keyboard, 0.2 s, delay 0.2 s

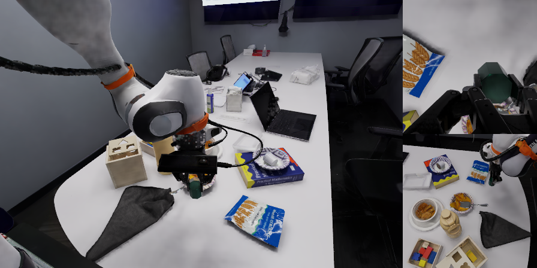R -43 444 428, 1 100 1, -99 1 13, 37. Camera 620, -3 52 86, 100 6 0

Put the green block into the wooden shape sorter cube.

> a21 r5 w17 q2 x37
